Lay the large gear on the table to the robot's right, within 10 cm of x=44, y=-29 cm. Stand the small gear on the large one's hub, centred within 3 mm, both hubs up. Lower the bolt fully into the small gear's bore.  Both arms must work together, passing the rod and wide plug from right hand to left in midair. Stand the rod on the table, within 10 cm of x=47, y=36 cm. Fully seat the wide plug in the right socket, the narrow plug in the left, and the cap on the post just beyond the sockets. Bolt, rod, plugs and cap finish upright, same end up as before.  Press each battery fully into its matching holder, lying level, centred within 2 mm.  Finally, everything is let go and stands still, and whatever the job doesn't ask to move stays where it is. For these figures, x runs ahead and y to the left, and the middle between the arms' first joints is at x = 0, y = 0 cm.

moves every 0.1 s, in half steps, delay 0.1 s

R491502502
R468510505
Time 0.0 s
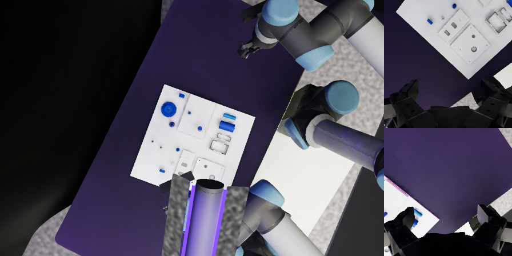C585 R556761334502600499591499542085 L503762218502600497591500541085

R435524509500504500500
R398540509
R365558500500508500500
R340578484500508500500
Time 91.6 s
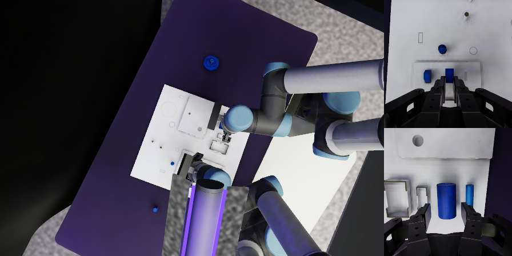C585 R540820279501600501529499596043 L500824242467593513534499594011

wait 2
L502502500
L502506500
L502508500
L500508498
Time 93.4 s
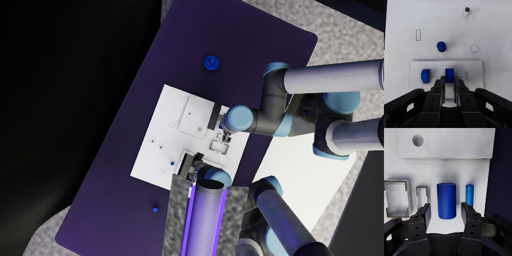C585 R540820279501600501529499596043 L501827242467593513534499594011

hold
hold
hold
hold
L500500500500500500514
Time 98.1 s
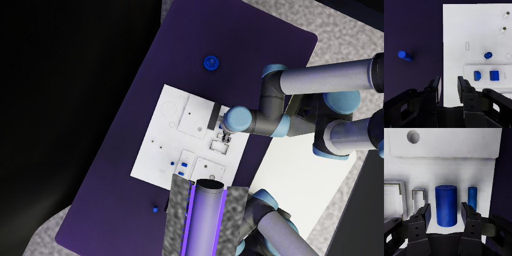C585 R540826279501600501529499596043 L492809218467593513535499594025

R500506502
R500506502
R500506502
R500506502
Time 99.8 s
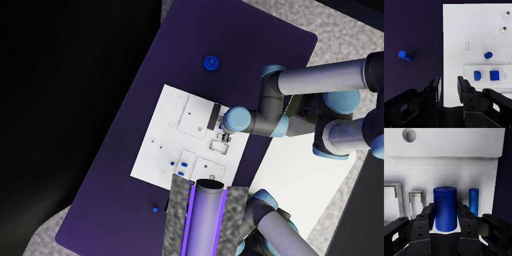C585 R540829279501600501530499595031 L492809218467593513535499594025

R500498500500500500470
R500500500500500500470
R500488500
R500476500
R500466500
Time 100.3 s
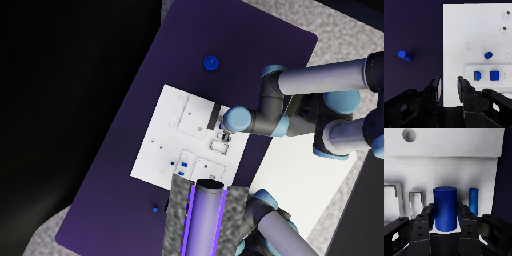C585 R540827279501600501530499595031 L492809218467593513535499594025

R498466500
R498478500
R498488500
hold
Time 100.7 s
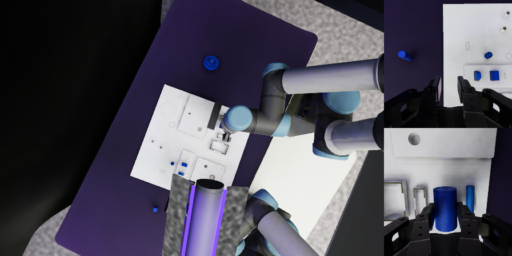C585 R540823279501600501530499595031 L492809218467593513535499594025

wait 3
R489498477
R465496425500504500490
R448496370500508500490
R456498372500508500490
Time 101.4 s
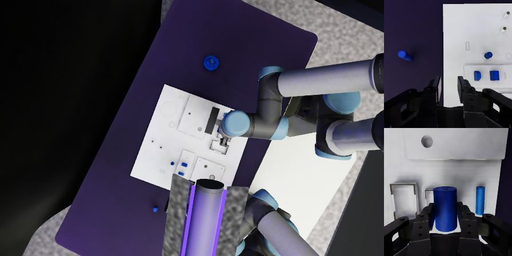C585 R535822268500600500532499595031 L492809218467593513535499594025

R479500426
R496502479
hold
hold
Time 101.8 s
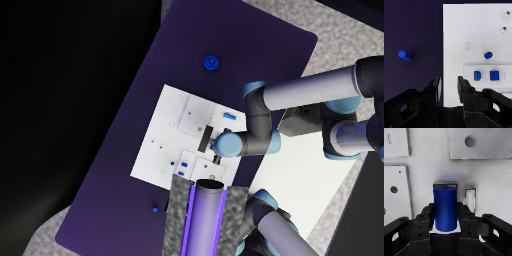C585 R532822259500600501534499594031 L492809218467593513535499594025

hold
R502506500
R504510499
R504512499
R504510499
R502510500
R502510500
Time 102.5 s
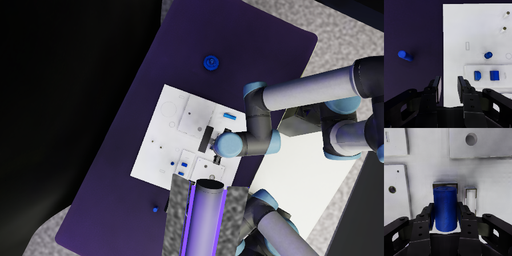C585 R533824259500600501534499594031 L492809218467593513535499594025

R502510500
R502510500
R502510500
R502508500
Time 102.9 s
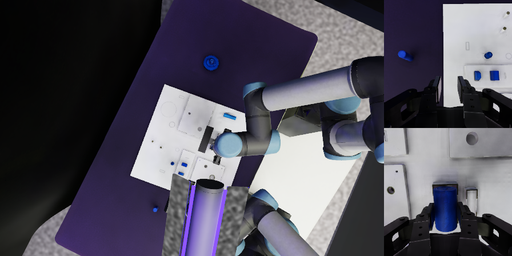C585 R532825259500600501534499594031 L492809218467593513535499594025

R502506500
R502506500
R502508500
R502508500
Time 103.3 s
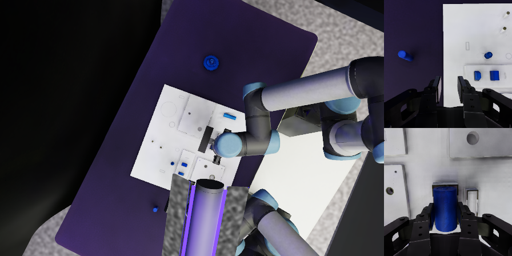C585 R532826259500600501534499594031 L492809218467593513535499594025

R500508500
R500508500
R500508500
R500506500
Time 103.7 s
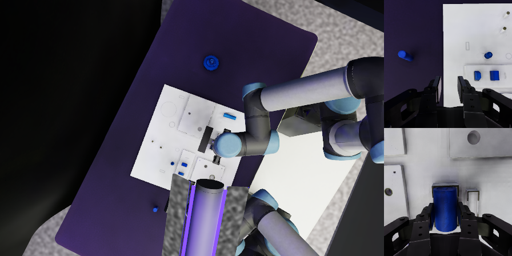C585 R532827259500600501534499594031 L492809218467593513535499594025

R500506500
R500508502
R502506502
R502504500
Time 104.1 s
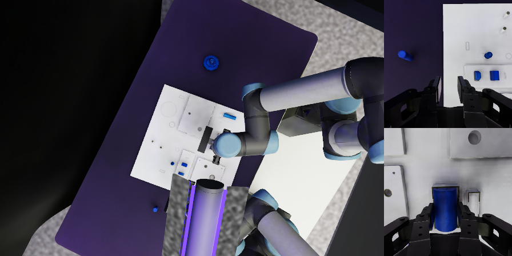C585 R532828259501600500534499594031 L492809218467593513535499594025

hold
hold
hold
R500500502500500500514
R500500502500500500509
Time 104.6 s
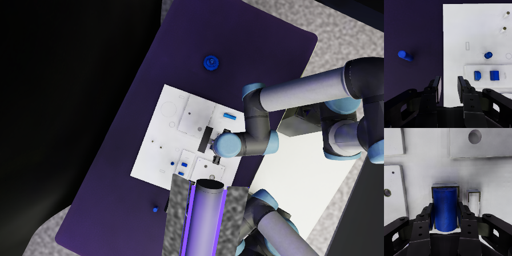C585 R532828259500600500534499594031 L492809218467593513535499594025

R500500500500500500509
R500500500500500500505
R500488500
R500476500
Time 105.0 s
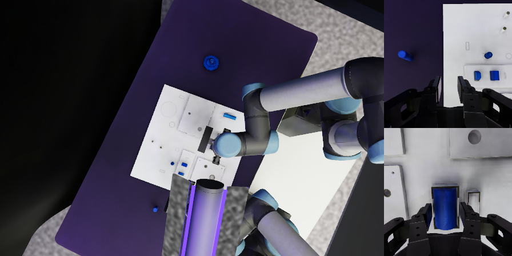C585 R532828259500600500534499594040 L492809218467593513535499594025

R500466500
R498466500
R498476500
R498488500
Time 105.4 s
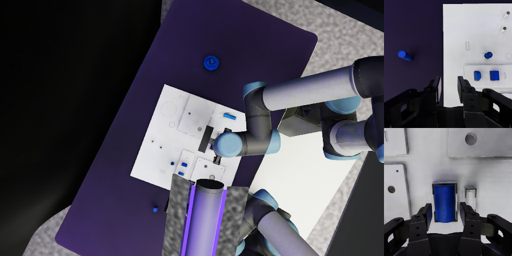C585 R533822259501600500534499594040 L492809218467593513535499594025

R498496500
R498496500
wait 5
R500502500500500500461
R500504500500500500461
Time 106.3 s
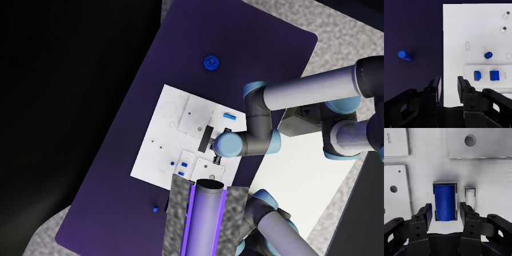C585 R532822259501600500534499594040 L492809218467593513535499594025

R500506500500500500461
R502510500500500500475
R502512500500500500489
R504512501
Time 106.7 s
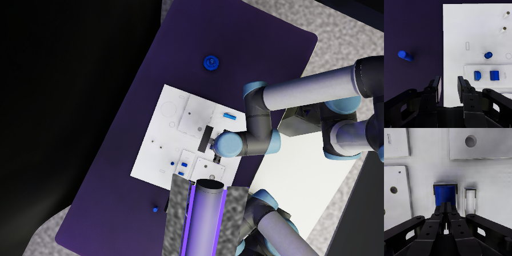C585 R532823259500600500534500594002 L492809218467593513535499594025

R502510500
R502510500
R502508500
R502506500
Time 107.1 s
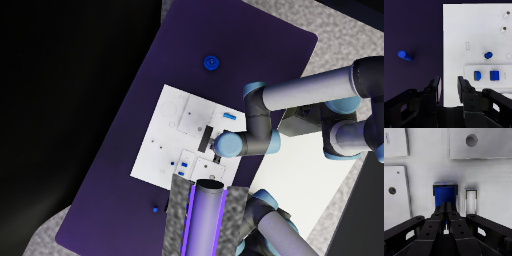C585 R532824259500600500534500594002 L492809218467593513535499594025

R502494500
R502484500
R502472500500500498525
R502470500500500498525
R500478500500500500525
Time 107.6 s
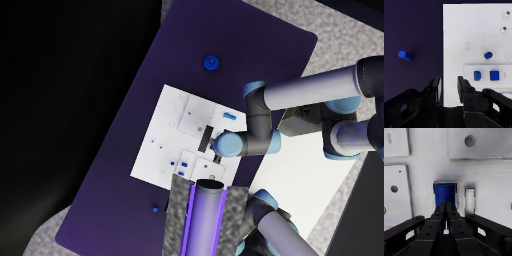C585 R532821259501600501534499594007 L492809218467593513535499594025

R500492500500500500513
hold
hold
hold
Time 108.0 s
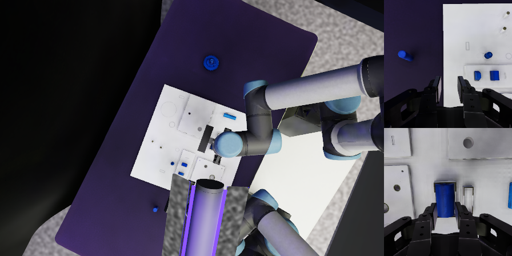C585 R532819259501600501534499594026 L492809218467593513535499594025

hold
R504504519
R514512570500498500500
R532522627500494502500
R550528658500492502500
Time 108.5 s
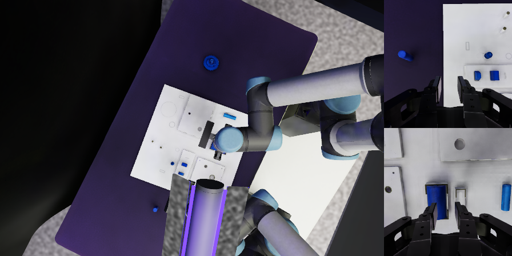C585 R534820269501600501532499595026 L492809218467593513535499594025

R559528644500492502500
R547520598
R525510544
R506502511
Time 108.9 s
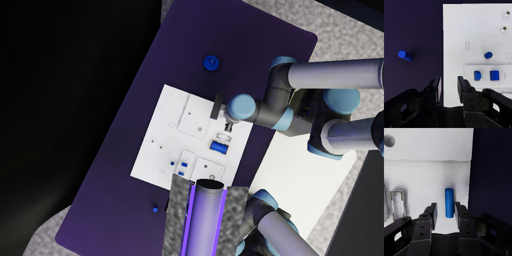C585 R543824289500600501529500596026 L492809218467593513535499594025

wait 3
R500506500
R500510500
R500514498500502498500
R502512498
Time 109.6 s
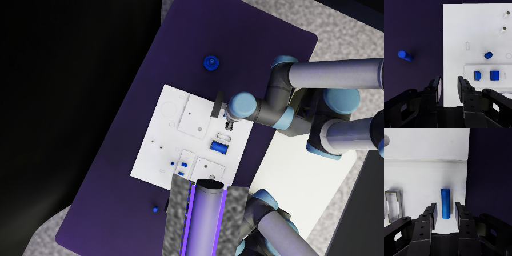C585 R543825289500600501529500596026 L492809218467593513535499594025

R502508498
R500506500
R500508500
R500510500
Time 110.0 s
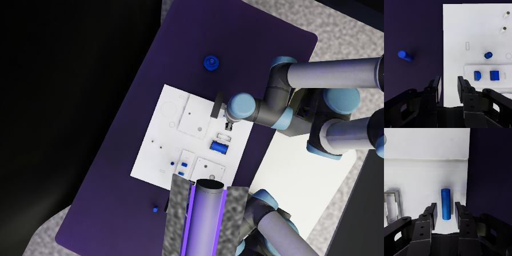C585 R543827289500600501530499595026 L492809218467593513535499594025

R502510500
R502508500
R502508500
R500508500
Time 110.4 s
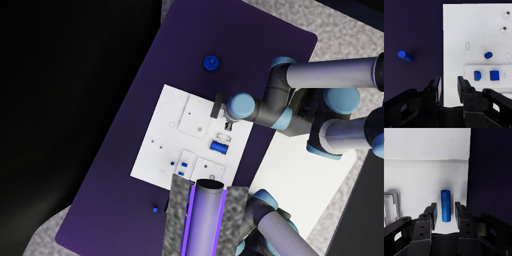C585 R543828289500600501530499595026 L492809218467593513535499594025

R502508500
R502508498
R502508498
R502508500
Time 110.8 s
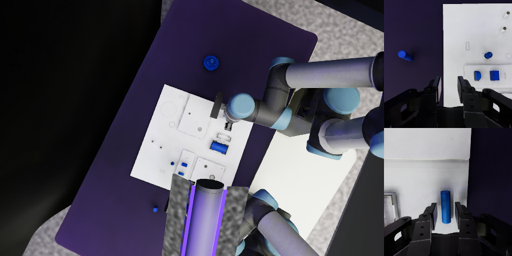C585 R543829289500600501530499595026 L492809218467593513535499594025

R502508500
R502508500
R502508498
R502506498
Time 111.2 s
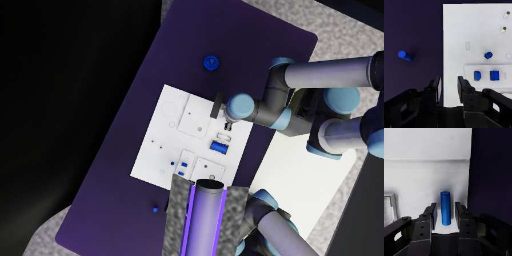C585 R543830289500600501530499595026 L492809218467593513535499594025

R502504498
hold
hold
hold
R500500500500500500474
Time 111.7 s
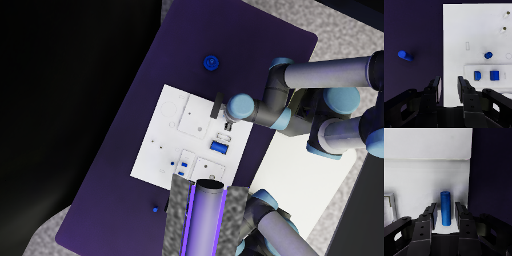C585 R543830289500600501530499595026 L492809218467593513535499594025

R500500500500500500474
R500500500500500500475
R500500500500500500487
R500498500500500500487
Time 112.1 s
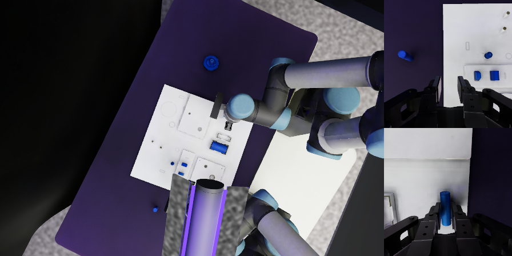C585 R543830289500600501530499595014 L492809218467593513535499594025

R500498500500500500487
R502486500
R500476500
R500466500
R498474500
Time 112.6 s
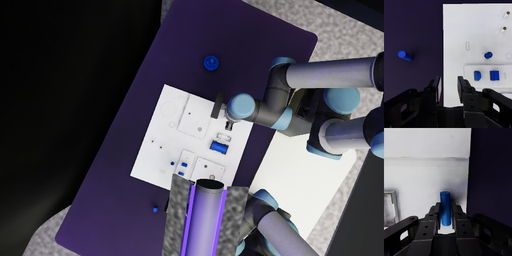C585 R543827289501600501530499595014 L492809218467593513535499594025

R498484502
R498494502
R498496502
R498498500
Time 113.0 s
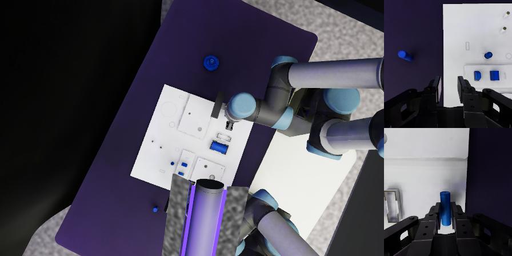C585 R543825289501600501530499595014 L492809218467593513535499594025

R498498502
hold
R489498477500502500490
R470498422500506500490
R459502367500510500490
R466504370500508500490
R485504425
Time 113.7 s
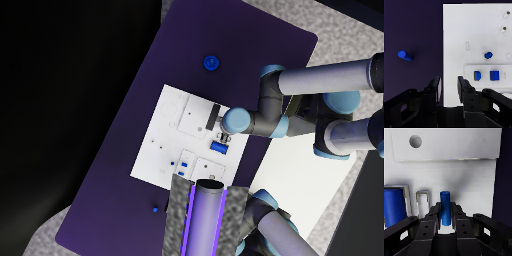C585 R538825274500600501534499594014 L492809218467593513535499594025

R496502479
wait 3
R502504500
R502506498
R502508498
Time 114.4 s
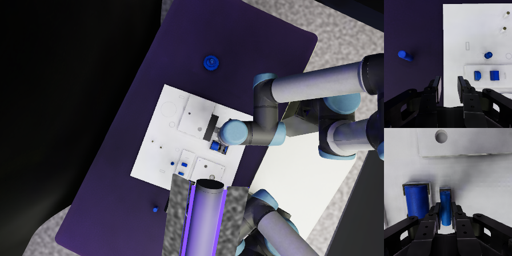C585 R537826268500600501534499594014 L492809218467593513535499594025

R502508498
R502506500
R504506499500502500490
R504506499
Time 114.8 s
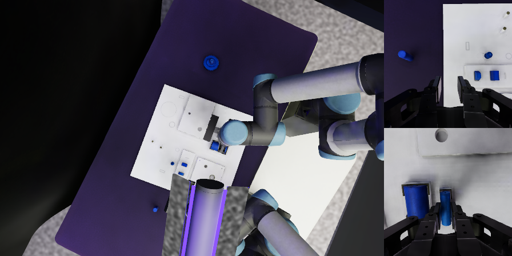C585 R537826268500600501535499594014 L492809218467593513535499594025

R504508499
R502506500
R502506500
R500506500
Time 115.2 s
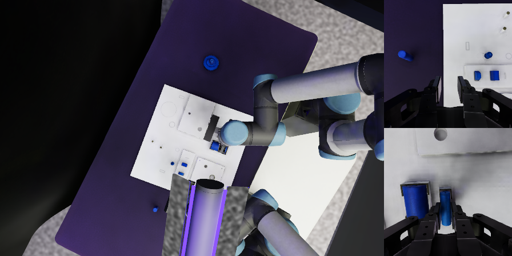C585 R537827268500600501535499594014 L492809218467593513535499594025

R500506500
R500506502
hold
hold
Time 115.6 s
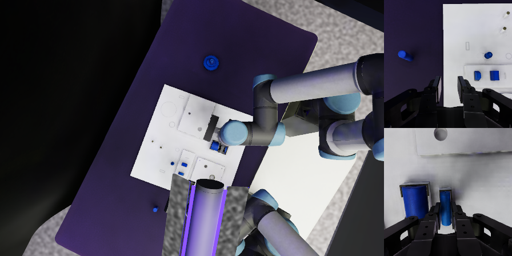C585 R537828268500600501535499594014 L492809218467593513535499594025

hold
hold
R500502500500500500514
R500500500500500500508
R500500500500500500508
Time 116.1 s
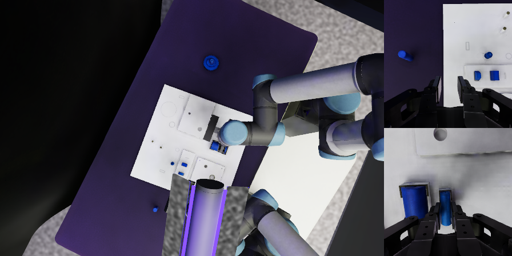C585 R537828268500600501535499594020 L492809218467593513535499594025

hold
R500488500
R500476500
R500478500
